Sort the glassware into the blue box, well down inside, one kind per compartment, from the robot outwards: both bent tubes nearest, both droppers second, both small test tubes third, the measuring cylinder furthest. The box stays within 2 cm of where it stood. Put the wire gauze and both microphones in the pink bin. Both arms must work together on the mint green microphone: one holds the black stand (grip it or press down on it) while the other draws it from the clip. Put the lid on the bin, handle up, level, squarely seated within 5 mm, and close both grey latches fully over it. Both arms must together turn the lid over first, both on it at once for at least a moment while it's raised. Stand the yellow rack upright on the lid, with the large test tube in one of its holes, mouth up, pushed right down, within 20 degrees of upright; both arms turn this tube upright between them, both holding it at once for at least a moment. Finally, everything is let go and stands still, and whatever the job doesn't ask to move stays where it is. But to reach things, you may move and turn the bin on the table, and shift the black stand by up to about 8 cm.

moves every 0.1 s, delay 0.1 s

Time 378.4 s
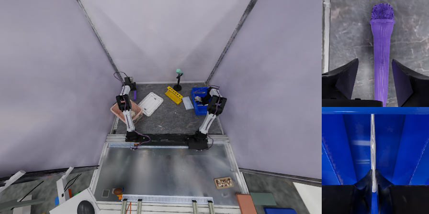C561 R614734386475597495496504600006 L401721447487575565599507511062

L499498499
L499498499
L499498499
L499498499
L499498499
L500498499
L504499496496500499500
L507499493493500498500
L509503490490500497500
L511506490489500496500
L510518491490500497500
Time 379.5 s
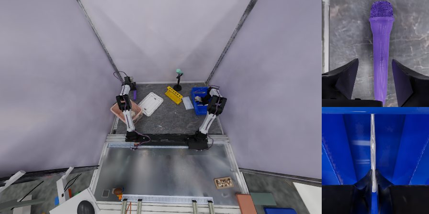C561 R614734386475597495496504600006 L402720446488577563599507511062

L508528491491500497500
L505532493494499497500
L503530495496499498500
L503526496497499498500
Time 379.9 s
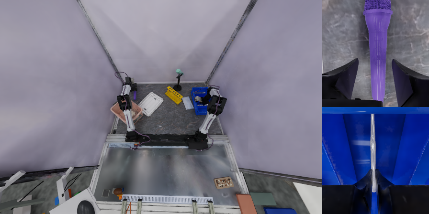C561 R614734386475597495496504600006 L404725444489581558599507509062

L502522500
L502519502
L502516502
L502515501
